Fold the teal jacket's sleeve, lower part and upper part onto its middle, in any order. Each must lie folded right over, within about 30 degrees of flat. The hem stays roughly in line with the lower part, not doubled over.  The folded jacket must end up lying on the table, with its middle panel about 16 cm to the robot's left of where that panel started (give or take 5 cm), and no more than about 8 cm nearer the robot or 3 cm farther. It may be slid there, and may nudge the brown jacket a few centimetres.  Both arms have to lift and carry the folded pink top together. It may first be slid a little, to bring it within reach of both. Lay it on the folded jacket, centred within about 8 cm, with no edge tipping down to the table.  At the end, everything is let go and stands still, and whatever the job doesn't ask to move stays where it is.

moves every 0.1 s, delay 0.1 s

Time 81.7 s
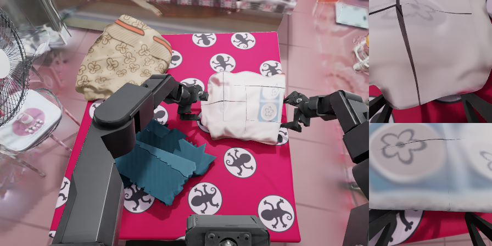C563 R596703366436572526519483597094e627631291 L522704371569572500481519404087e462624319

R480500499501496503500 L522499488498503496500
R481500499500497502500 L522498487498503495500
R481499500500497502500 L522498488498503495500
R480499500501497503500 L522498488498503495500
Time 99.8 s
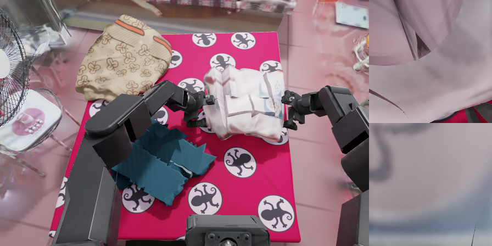C563 R592705367436575518512486598095e619628298 L527705365569572500491510401087e455631316

R485484509504497504500 L511483503502502497500
R485484509504497504500 L511484503502502497500
R487485508503497502500 L510484503502501498500
R487486508503497502500 L510485503502501498500
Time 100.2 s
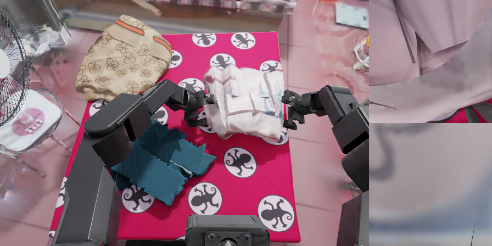C563 R591705367435574518512486598095e620627298 L528704365569572500490510401087e454631316

R487486508503497502500 L511484502502502497500
R487486508503497502500 L509486502502502498500
R487486508503497502500 L509487502502502498500
R487486508503497502500 L508486503502502498500
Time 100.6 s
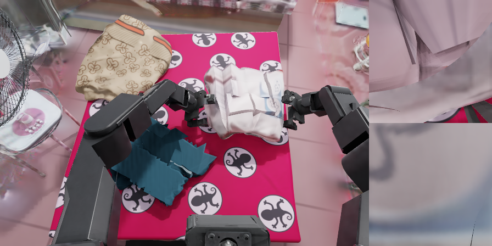C563 R591705367435574518512486598095e620627298 L528704365570571500490510401087e454631316

R487486508503498502500 L508487503501502498500
R487486508503498502500 L508487503
R486485509504497503500 L507488505
R487485509504497503500 L507489504
